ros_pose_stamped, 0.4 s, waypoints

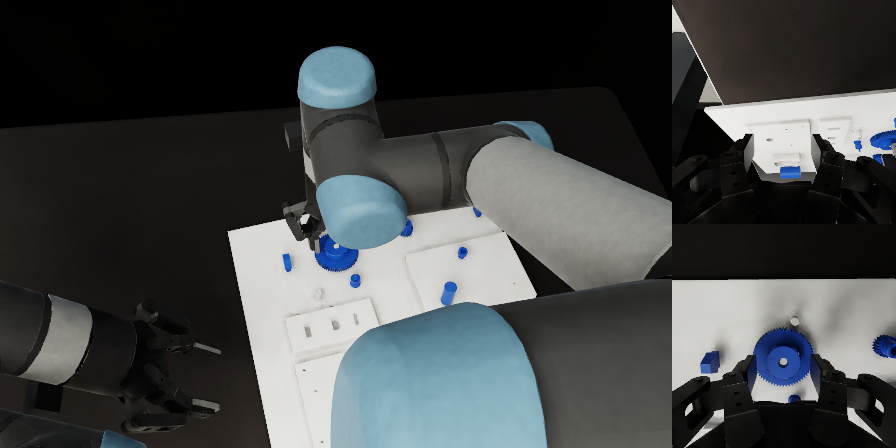R 617 -19 48, 1 0 -100, 24 -97 0, 48. L 402 130 98, 5 -67 -74, 100 7 0, 51. Camera 153 -10 755, 57 -1 -82, -2 -100 0
right_pose: {position: {x: 0.6173, y: -0.0192, z: 0.0478}, orientation: {x: -0.993, y: -0.119, z: -0.005, w: 0.001}}
right_gripper: {position: 0.0476}
left_pose: {position: {x: 0.4017, y: 0.1297, z: 0.0983}, orientation: {x: 0.637, y: 0.683, z: -0.245, w: 0.262}}
left_gripper: {position: 0.0514}

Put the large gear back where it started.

right_pose: {position: {x: 0.6164, y: -0.0193, z: 0.0377}, orientation: {x: -0.993, y: -0.119, z: -0.003, w: 0.001}}
right_gripper: {position: 0.0473}
left_pose: {position: {x: 0.4018, y: 0.1296, z: 0.0983}, orientation: {x: 0.637, y: 0.683, z: -0.245, w: 0.263}}
left_gripper: {position: 0.0516}
